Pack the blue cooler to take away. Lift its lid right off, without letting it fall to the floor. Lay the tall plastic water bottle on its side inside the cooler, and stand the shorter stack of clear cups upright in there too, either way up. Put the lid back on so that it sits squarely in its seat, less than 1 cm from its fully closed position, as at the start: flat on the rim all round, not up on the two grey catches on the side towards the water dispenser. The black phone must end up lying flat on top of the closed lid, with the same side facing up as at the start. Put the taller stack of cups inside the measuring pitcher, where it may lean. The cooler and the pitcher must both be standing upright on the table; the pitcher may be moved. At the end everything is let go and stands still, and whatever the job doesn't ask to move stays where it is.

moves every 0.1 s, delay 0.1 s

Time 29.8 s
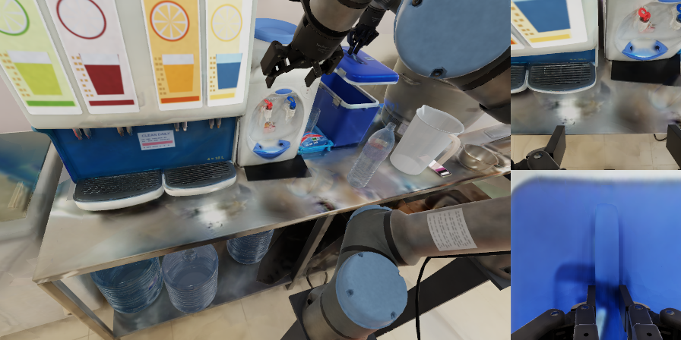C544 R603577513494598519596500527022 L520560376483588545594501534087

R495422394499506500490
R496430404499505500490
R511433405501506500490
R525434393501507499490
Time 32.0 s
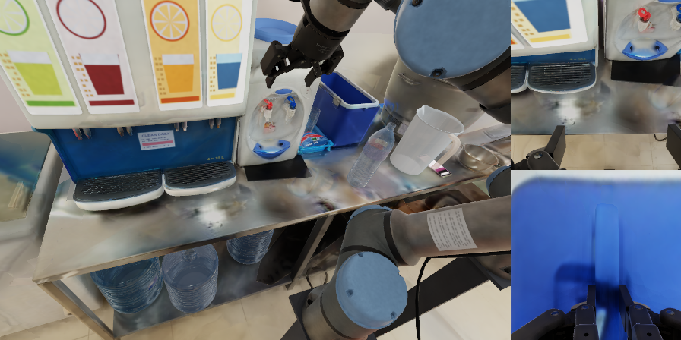C544 R645518406500598522600500498022 L520560376483588545594501534087

R412557518498518500490
R400575520498522500490
R395593522498525500490
R396611521499527500490
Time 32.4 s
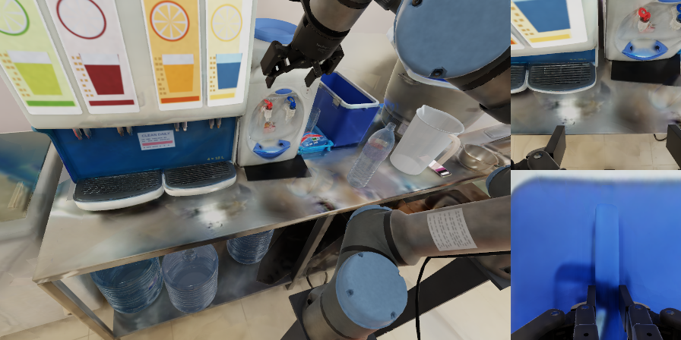C544 R612540412505598519596500474022 L520560376483588545594501534087

R435576513499518500490
R441586512499518500490
R439606512499522500490
R448594511500519499490
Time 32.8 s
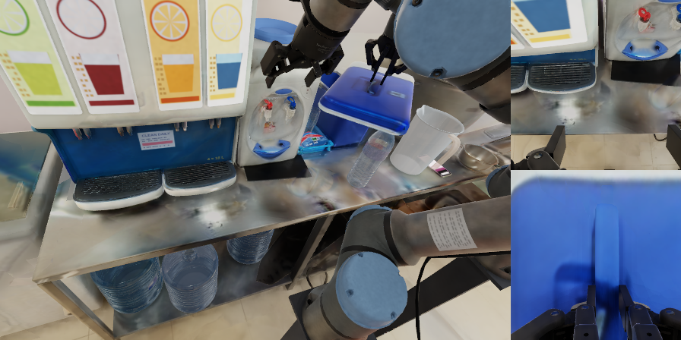C544 R585574417509598515586500449022 L520560376483588545594501534087

R459597508500520499490
R463611507501522499490
R469599505500519499490
R480594503501517499490
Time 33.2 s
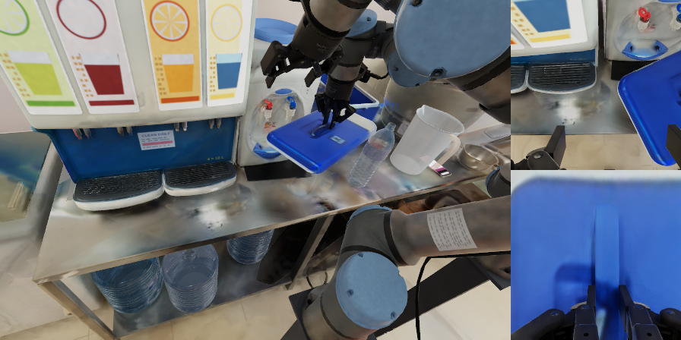C544 R568614420515598512569499427022 L520560376483588545594501534087

R486602501501519499490
R489633500501525498490
R499615498501522498490
R506594497501518498490
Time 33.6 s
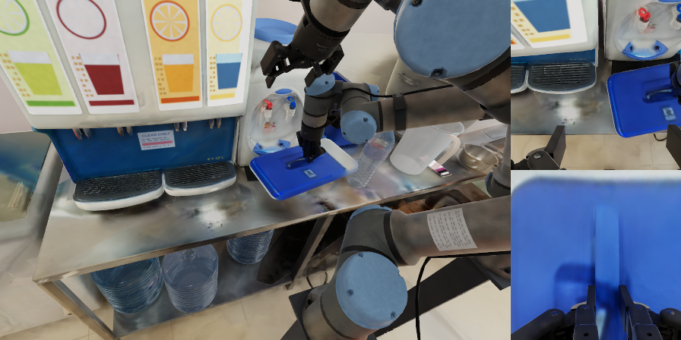C544 R563653421519598509548499412022 L520560376483588545594501534087

R508569497501513499490
R506542498501508499490
R503518499501503500490
R501505500
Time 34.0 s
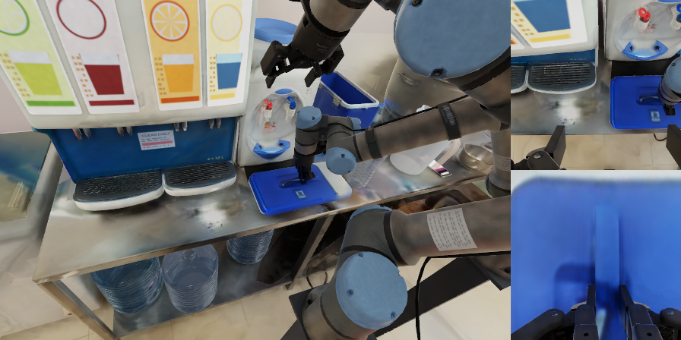C544 R565676420521597508534500406022 L520560376483588545594501534087

hold
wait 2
R499504500
R499508499
R500511499
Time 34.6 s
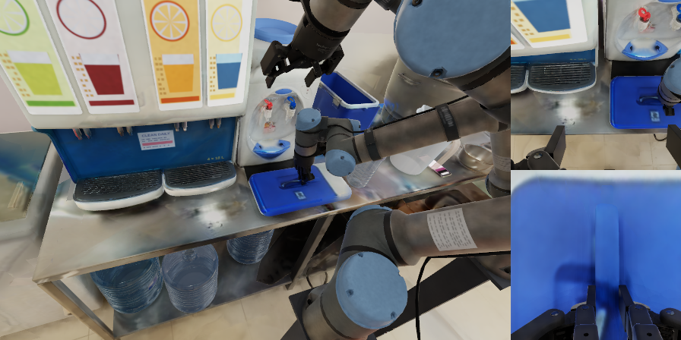C544 R565678420521597508534500406022 L520560376483588545594501534087

R501511499
R501511500
R501509500
R501506500
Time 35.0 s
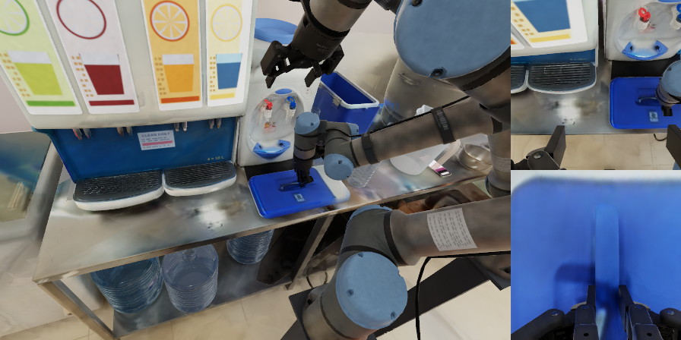C544 R565681420521597508534500406022 L520560376483588545594501534087

R501503500
R500502500
hold
R500501500500501500523
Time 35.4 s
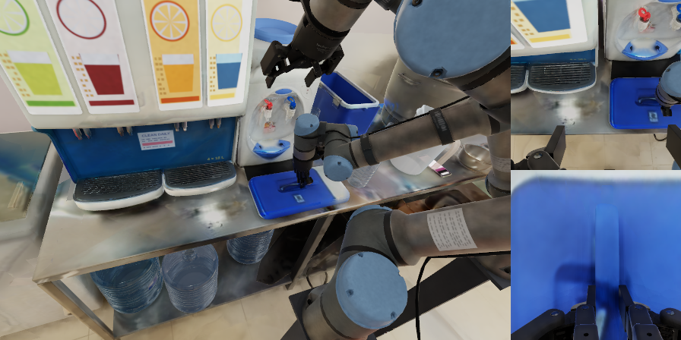C544 R565682420521597508534500406022 L520560376483588545594501534087

R500500500500501500523
R500500500500500500523
R500500500499500500513
hold
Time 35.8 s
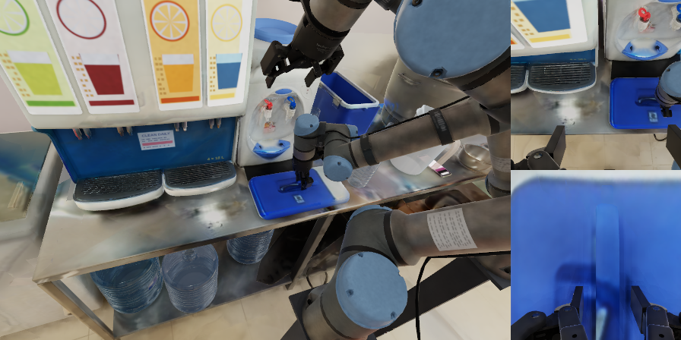C544 R565682420521597508534500406045 L520560376483588545594501534087

hold
hold
hold
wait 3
R500494500500500500540
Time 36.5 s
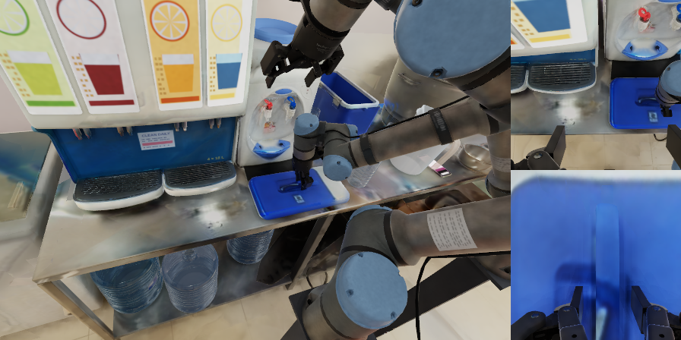C544 R565682420521597507533500406045 L520560376483588545594501534087

R500488500500500500540
R500483500500500500540
R498481501500500500527
R498486501500500500514
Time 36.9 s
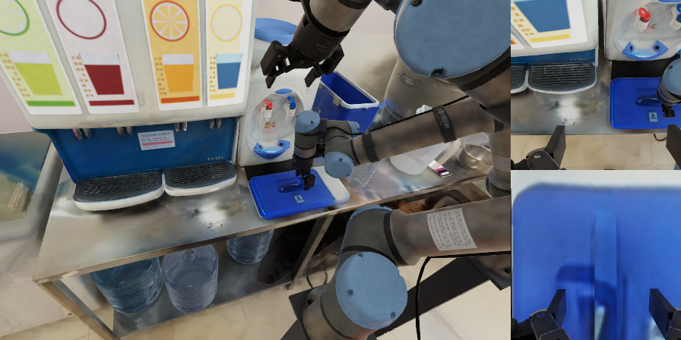C544 R565679420522597507533499406081 L520560376483588545594501534087

R498491501
R499497500
R499497500
R499498500
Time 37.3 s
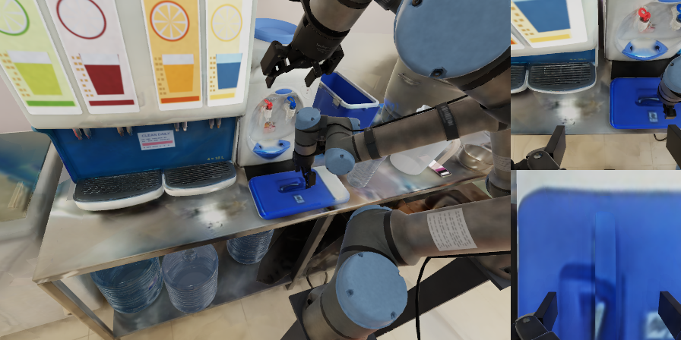C544 R565677420522597507533499406087 L520560376483588545594501534087

R499498500
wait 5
R501498504500503501500
R504493514500510504500
R508487529499521507500
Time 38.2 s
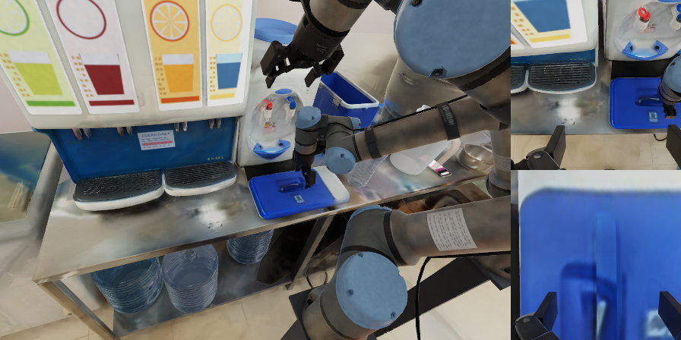C544 R565676421521598507531500405087 L520560376483588545594501534087

R513479543498532511500
R517473555496541513500
R522466563495546515500
R527462568494549515500
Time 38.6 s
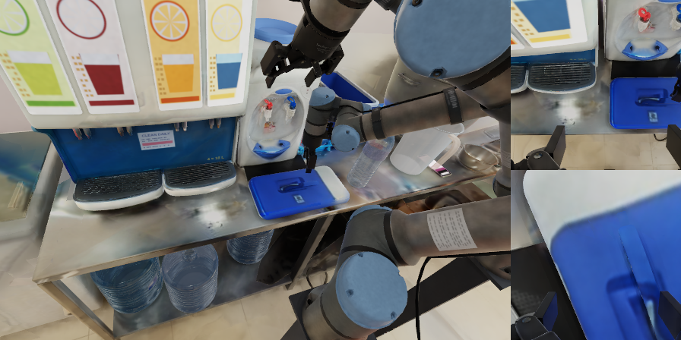C544 R570668437508600497490498401087 L520560376483588545594501534087

R531458569494549515500
R534457566493547514500
R535459561493542513500
R533463552493536511500
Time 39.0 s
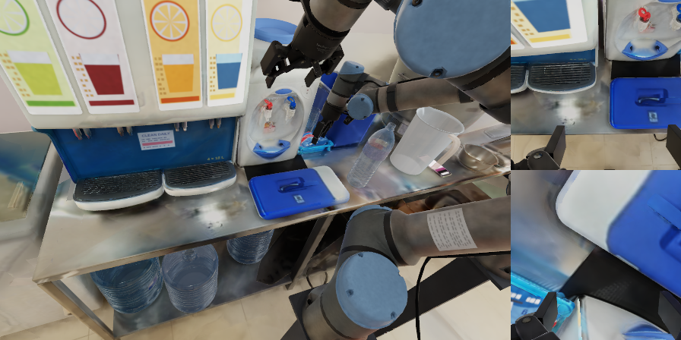C544 R581653461486598490436483425087 L520560376483588545594501534087

R527470540494528509500
R517480525496517506500
R507491511499507503500
R501497503
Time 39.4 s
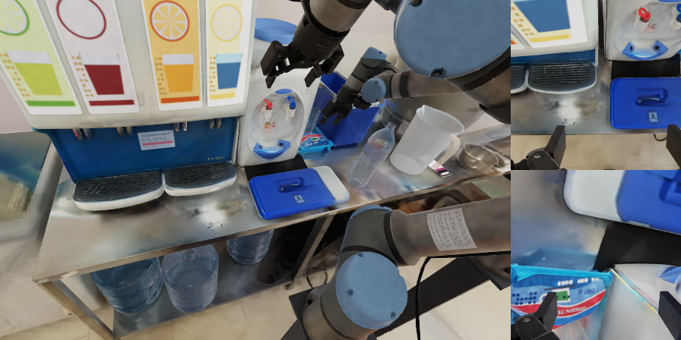C544 R590644475473596490418472450087 L520560376483588545594501534087

hold
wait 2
R500500500500501500500
R499500502499503500500
R498499504499506500500
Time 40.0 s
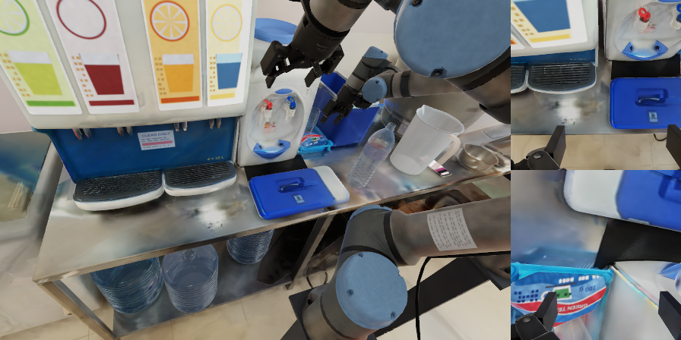C544 R590643475472596491418471451087 L520560376483588545594501534087

R497498506498509500500
R497499508497511500500
R495498511497514500500
R494498512496517500500
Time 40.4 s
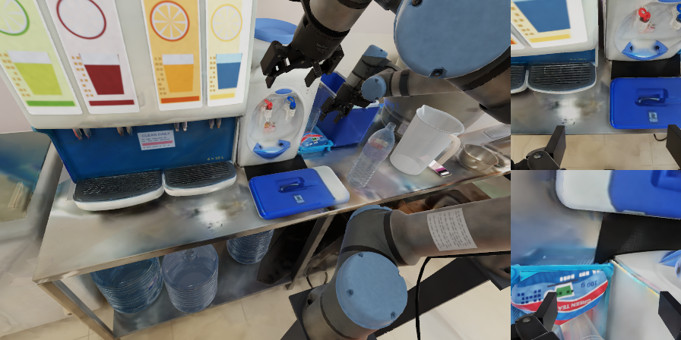C544 R589642477471595492413470461087 L520560376483588545594501534087

R494498513495519500500
R494497515495521500500
R493497516494523500500
R493496517494525500500
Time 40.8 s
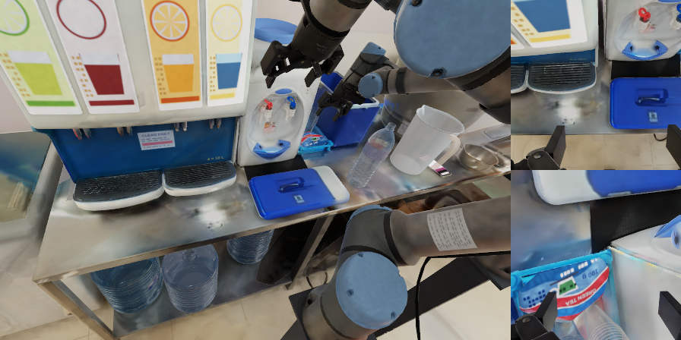C544 R586641482469595494406469486087 L520560376483588545594501534087

R492496518493526501500
R493496518493527501500
R492496519492528501500
R492496519492529501500
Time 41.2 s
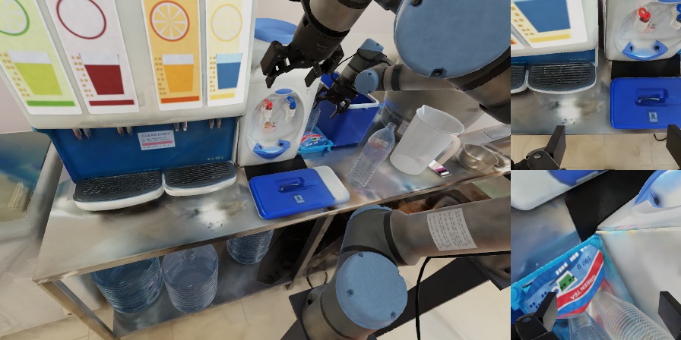C544 R583638488467594496407468520087 L520560376483588545594501534087

R492496519491529502500
R493495519491529502500
R493495520491529502500
R493495520491530502500
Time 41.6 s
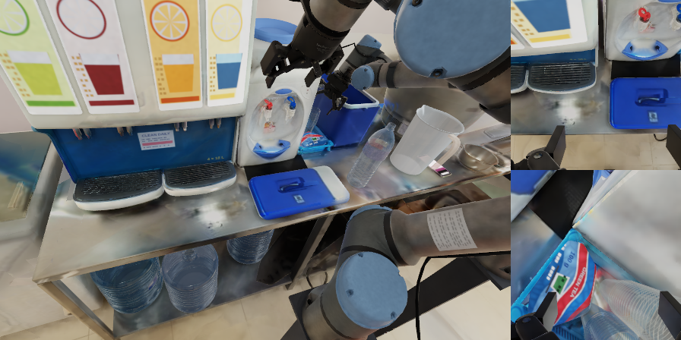C544 R580636495464593499422471555087 L520560376483588545594501534087

R493496520491530502500
R494495519491529503500
R494496518491528503500
R495496518491527503500
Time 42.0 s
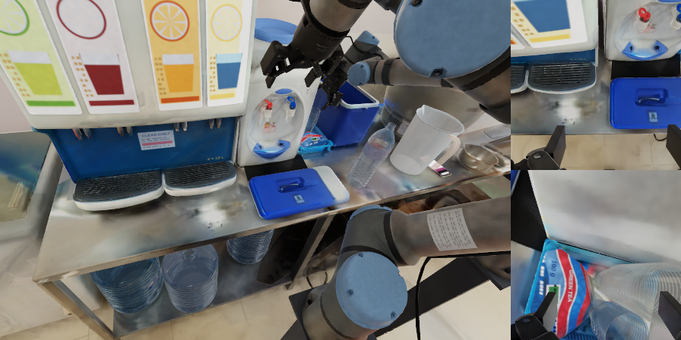C544 R577634501462592502449477583087 L520560376483588545594501534087

R494496517491526503500
R496496516491525503500
R496497515491523503500
R496497515492521503500
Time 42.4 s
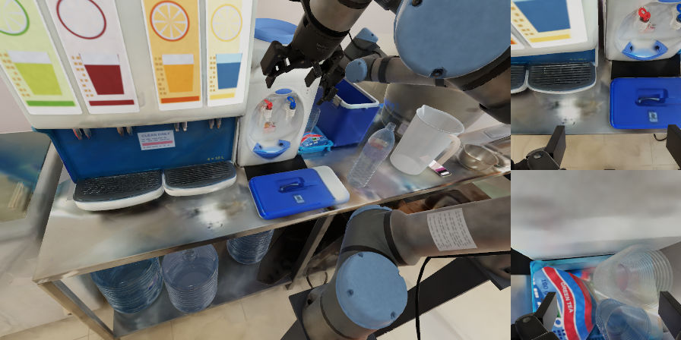C544 R575631507459591505480486597087 L520560376483588545594501534087

R497498513492519503500
R498499511493518502500
R498499510494516502500
R498500509495513502500
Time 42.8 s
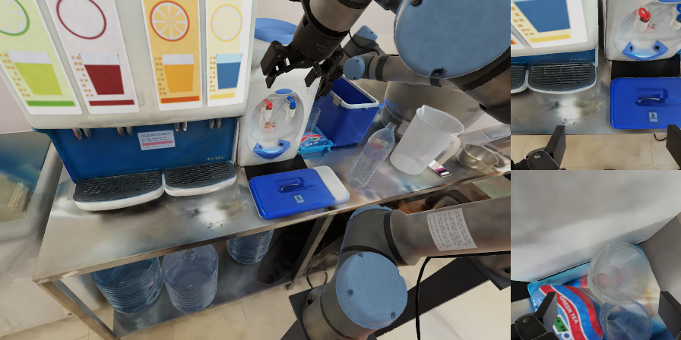C544 R574630512458590507504495600087 L520560376483588545594501534087

R498500507496510502500
R499500505497507501500
R499500503498505500500
R500502502
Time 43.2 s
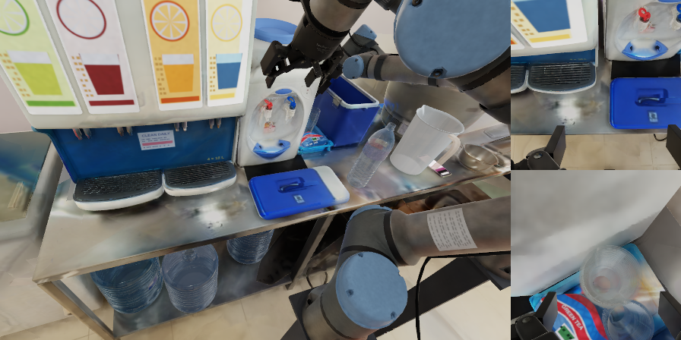C544 R573629514457590508517500599087 L520560376483588545594501534087

R500502501
R500503501
R500502501
R500502501
hold
